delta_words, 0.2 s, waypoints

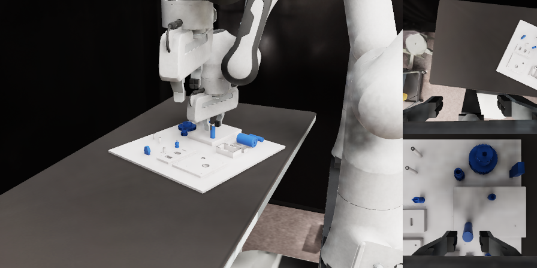R 35 468 1265, 0 100 0, 67 0 74, 32. L -25 214 772, -1 100 -1, 27 1 96, 78. Camera 530, 0 37 93, 100 0 0

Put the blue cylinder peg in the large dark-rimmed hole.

R left 1 down 8 tipaway 0 open 2
